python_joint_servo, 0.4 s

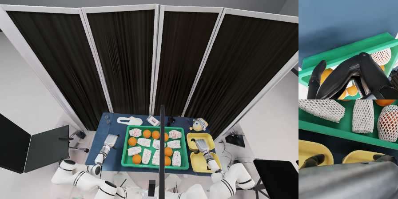R joints 30 -55 -5 -96 -74 63 -1, 406 -347 128, 15 46 -88, 95 19 26, 90, tips -16 74 138, -22 151 139, -26 81 85, -45 81 83, -54 83 61. L joints -23 -62 -9 -106 67 60 26, 393 313 129, 17 -45 -87, 95 -15 27, 90, tips 16 72 137, 27 149 140, 27 81 83, 47 80 82, 56 81 61. Camera -63 30 1229, 67 3 -75, 7 -100 2
right.servo_j([0.515, -0.964, -0.080, -1.673, -1.295, 1.092, -0.020])
right.gripper.move(0.090)
right.move_thumb(-0.016, 0.074, 0.138)
right.move_index(-0.022, 0.151, 0.139)
right.move_middle(-0.026, 0.081, 0.085)
right.move_ring(-0.045, 0.081, 0.083)
right.move_little(-0.054, 0.083, 0.061)
left.servo_j([-0.406, -1.087, -0.155, -1.850, 1.172, 1.044, 0.447])
left.gripper.move(0.090)
left.move_thumb(0.016, 0.072, 0.137)
left.move_index(0.027, 0.149, 0.140)
left.move_middle(0.027, 0.081, 0.083)
left.move_ring(0.047, 0.080, 0.082)
left.move_little(0.056, 0.081, 0.061)

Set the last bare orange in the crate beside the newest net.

right.gripper.move(0.096)
right.move_thumb(-0.016, 0.075, 0.138)
right.move_index(-0.022, 0.151, 0.140)
left.servo_j([-0.404, -1.089, -0.152, -1.849, 1.173, 1.040, 0.449])
left.gripper.move(0.096)
left.move_thumb(0.016, 0.073, 0.137)
